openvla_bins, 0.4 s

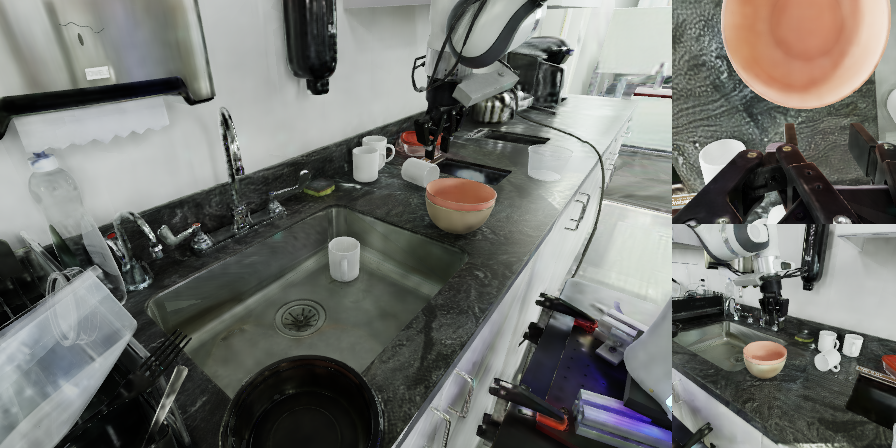R 224 -162 792, 6 75 65, -81 42 -40, 42. Camera 570, -3 -87 -49

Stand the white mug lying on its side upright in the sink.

134 119 165 136 120 135 124
